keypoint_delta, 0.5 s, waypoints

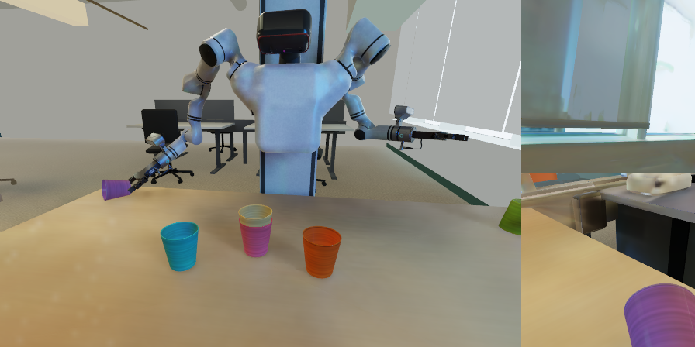R -500 309 894, -62 53 -58, -68 0 73, 63. L 645 108 799, 68 -2 -74, -73 -14 -67, 63. Camera 341, 0 28 96, 100 0 0

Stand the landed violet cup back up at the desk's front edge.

R496504496502499496497499503 L500500500497500497503501503
